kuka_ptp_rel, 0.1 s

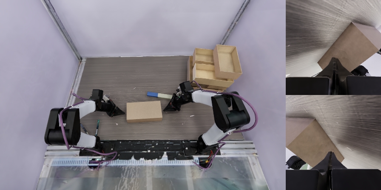R joints 14 96 44 -21 -37 48, 241 -113 30, 7 65 -76, -43 -67 -61, 0. L joints -2 85 32 -20 39 -50, 223 168 35, 21 -64 -74, 59 -52 61, 0. Camera -113 16 856, 49 2 -87, 0 -100 -3

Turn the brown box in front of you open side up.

; hold
